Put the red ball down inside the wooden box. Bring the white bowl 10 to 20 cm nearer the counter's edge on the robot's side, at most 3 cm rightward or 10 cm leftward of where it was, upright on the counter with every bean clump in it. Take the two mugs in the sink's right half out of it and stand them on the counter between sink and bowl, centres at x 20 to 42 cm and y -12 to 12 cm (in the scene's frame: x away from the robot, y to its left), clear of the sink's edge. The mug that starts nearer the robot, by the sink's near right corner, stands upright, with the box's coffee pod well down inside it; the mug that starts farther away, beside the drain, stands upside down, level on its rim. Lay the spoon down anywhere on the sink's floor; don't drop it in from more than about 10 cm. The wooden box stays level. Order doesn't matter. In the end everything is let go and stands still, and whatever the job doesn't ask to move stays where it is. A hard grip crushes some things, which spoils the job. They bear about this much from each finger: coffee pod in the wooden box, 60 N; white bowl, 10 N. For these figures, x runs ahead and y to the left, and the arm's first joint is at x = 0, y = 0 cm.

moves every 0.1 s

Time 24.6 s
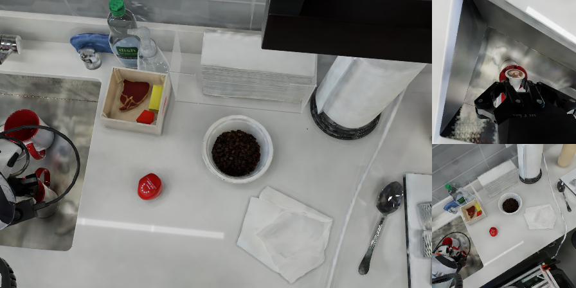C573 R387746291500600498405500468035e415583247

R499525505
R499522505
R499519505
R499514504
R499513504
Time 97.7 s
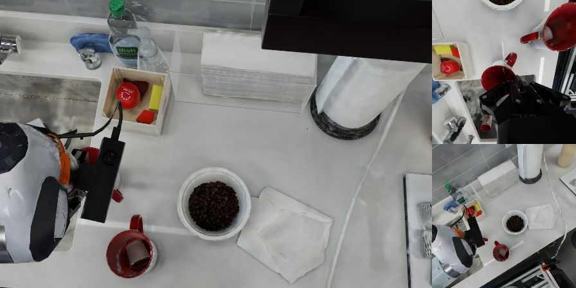C573 R436706287501600503480503402009e435567195

R516498497504497500491
R514502500504497500491
R512502504505498500491
R510503509506499500491
R508503512506499499491
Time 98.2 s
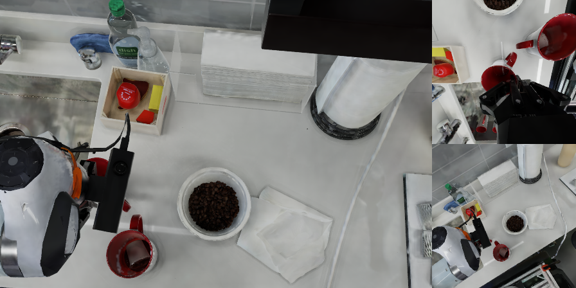C573 R439709283501600502483502401009e436567193

R507504513505500499491
R506504514505500499491
R506504515505500500491
R506505515505500500491
R506503514504500500491
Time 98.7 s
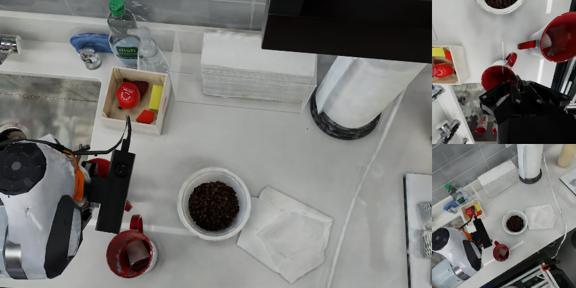C573 R439711283501600504484504401009e436567195

R505503513504501500491
R504503512503501500491
R504503511503501500491
R504503511503501500491
R504503511503501500491
R504503509
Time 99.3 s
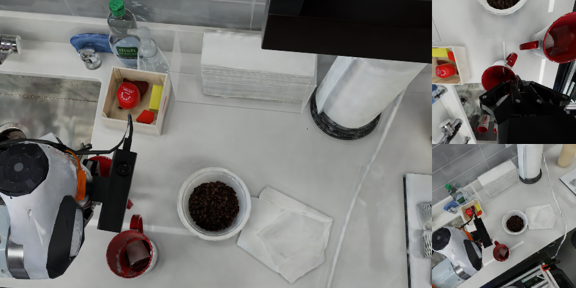C573 R439711284501600505484506401009e436567196

R500500500500500500491
hold
hold
hold
R500500499500500500531
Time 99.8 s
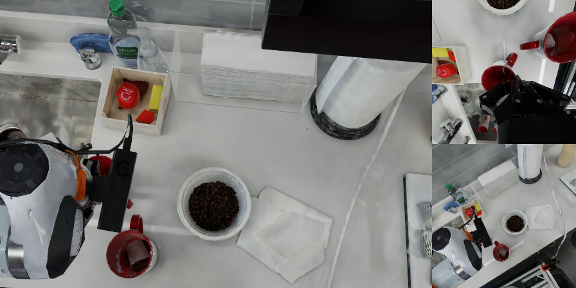C573 R440711285501600506484506401009e436567196

R500500499500500500531
R500500499500500500530
R500499500500500500521
R500498501500500500512
R500498501
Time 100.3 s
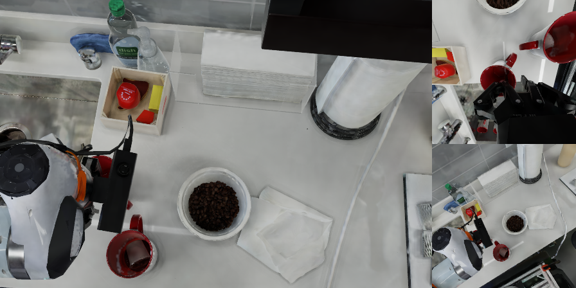C573 R439711284501600505484505401040e436567197

R500498501
R500498501
R500498501
R500498501
R500498501
R500498501
R500498501
R500487500
R500475498
R493468503499500495540
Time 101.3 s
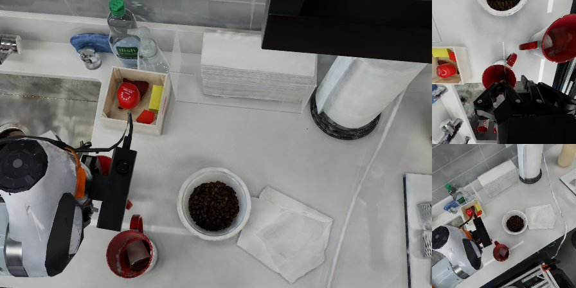C573 R440710285501600505484505401040e436567195

R487465508498500490540
R479476515496500483540
R474490519494500478536
R474503522493501476527
R475513524492501476518
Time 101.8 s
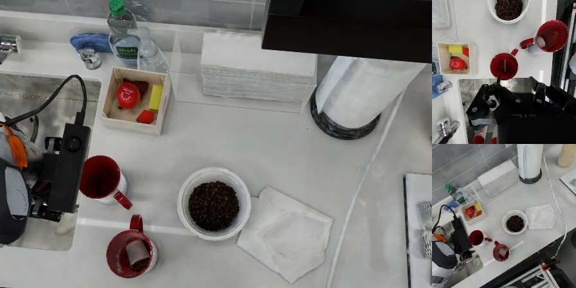C573 R433699288520598502487505401078e431567191

R480521523492502476509
R483526523492502476500
R486530520492503476500
R487532517493503477500
R489535514494502477500
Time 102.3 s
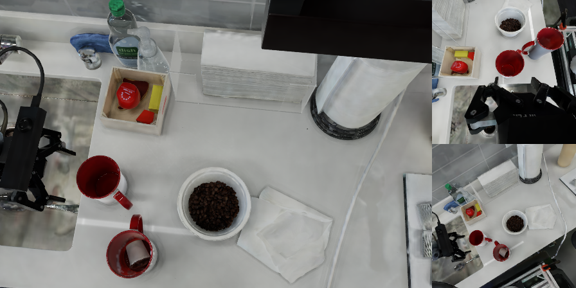C573 R429704294554584495488502401087e426569215

R491536511494502477500
R492538508494502476500
R493539506495501476500
R493538504495501477500
R493536503496501480500
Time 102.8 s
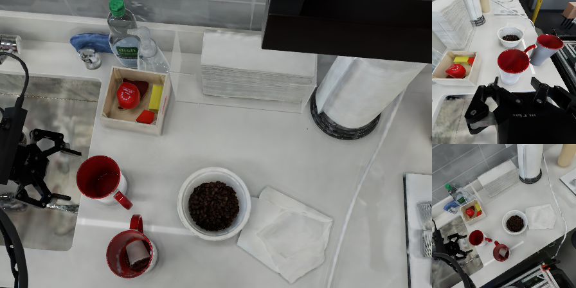C573 R430712296575565490487500401087e423576238

R494533502497501483500
R494526502498501489500
R496523502498501490500
R496519501499500491500
R497518500499500491500
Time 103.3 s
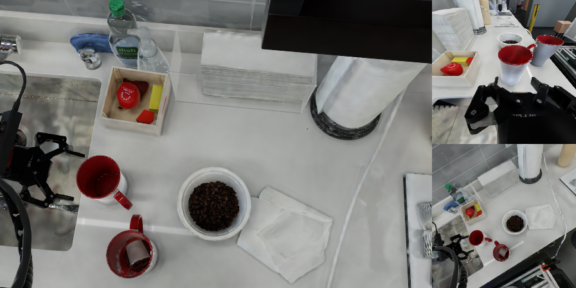C573 R430718296585551488486499401087e419586251

R496520499499500490500
R496521498499500490500
R496520498499499492500
R495518498499499494500
R495515498499500497500
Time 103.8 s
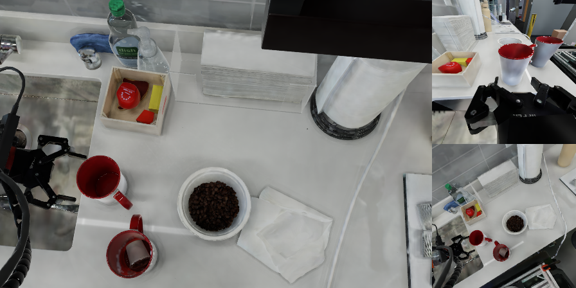C573 R431721296590542487486499401087e415592257

R495512498
R495510498
R496509497
R496509496
R497507497
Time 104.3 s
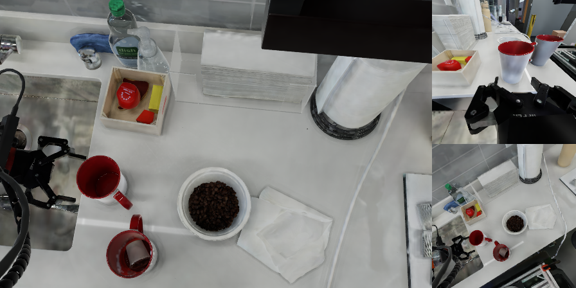C573 R430723296590541487486499401087e414594259

R498505498
hold
hold
hold
hold
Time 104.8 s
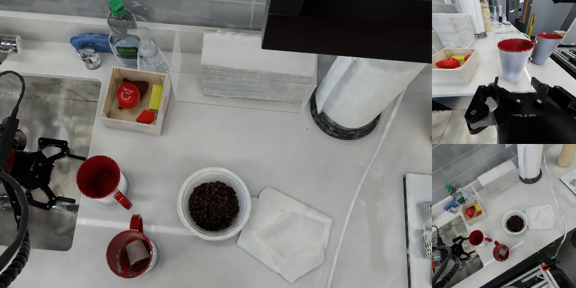C573 R430724296590541487486500401087e413595260

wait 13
R509503497500500497500
R518507495499500494500
R527510494499500492500
R532514495499499491500
R533514497500498491500
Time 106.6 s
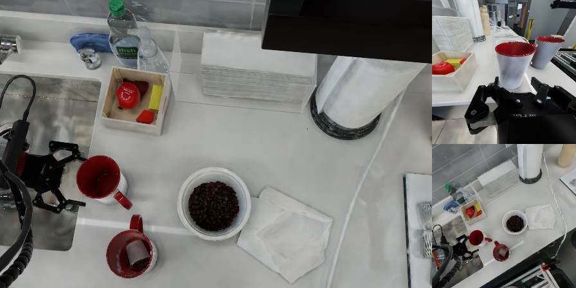C573 R437725294592535485485499401087e413596261

R531512498500498492500
R529508499500498492500
R526505500500498493500
R519504501501498494500
R513499501500498490500
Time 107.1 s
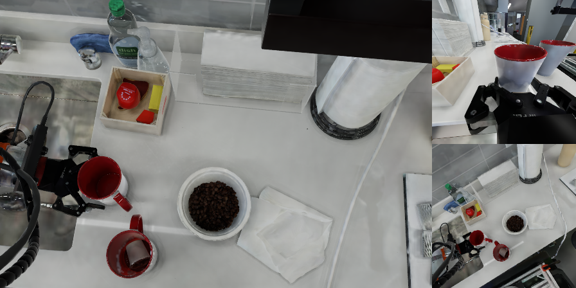C573 R446725293595528485485498401087e414599263

R509495502499498485500
R505493503499498483500
R502494506499498481500
R499495507499498481500
R499495507499498481500
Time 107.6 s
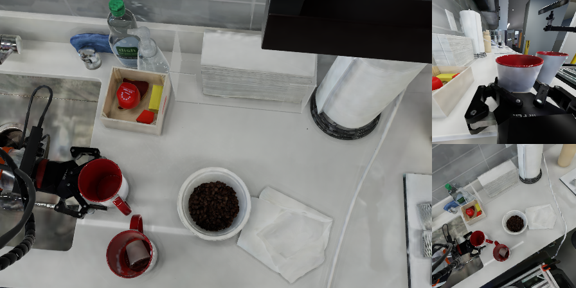C573 R448720292598510485485498401087e410603265

R499500507499498486500
R498504506500499491500
R499506506501499495500
R499505506502499496500
R499505506502499497460
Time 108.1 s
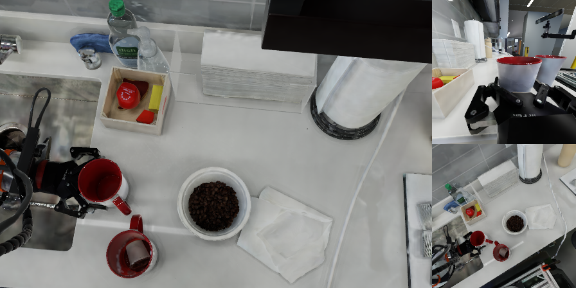C573 R448719292599502486486498401086e407607267

R499505505502499497460
R499505505501499498460
R499506504501499498460
R499506503501499500460
R499506503
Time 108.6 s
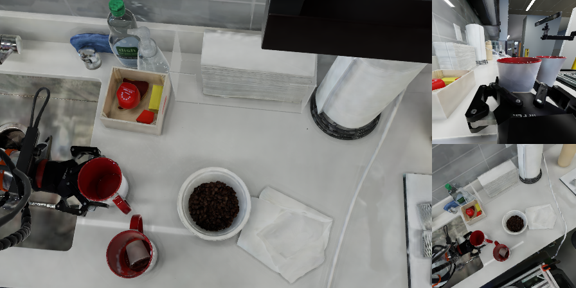C573 R448719293599498486486499401084e406609267

R499506502
R499506502
R499506502
R500506501
R500506501
R500506501
R500506501
R500506501
R500506501
R500506501
R500506501
R500499503
R501491505
R503476508
R505462510
R505462507522500498490
R506465503543500494490
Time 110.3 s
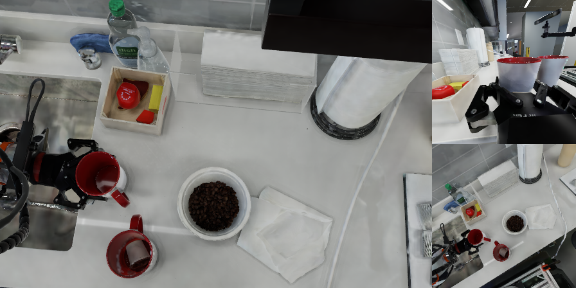C573 R448715297599500486486512402084e406607266

R506472499560500491490
R505479494567500489490
R503484490571500489490
R502485488572500489490
R502485488573501490490
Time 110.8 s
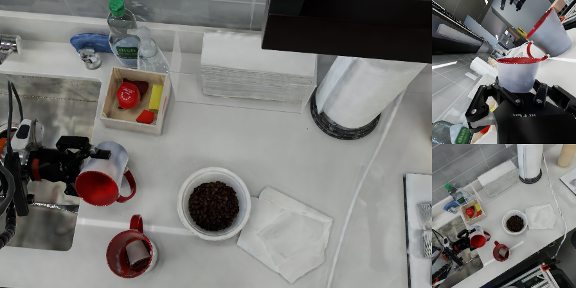C573 R448713299599499488495585448084e402605263

R502484488573501490490
R503484488574501490490
R503484488574501490490
R504485488573501491490
R503486488573501491490
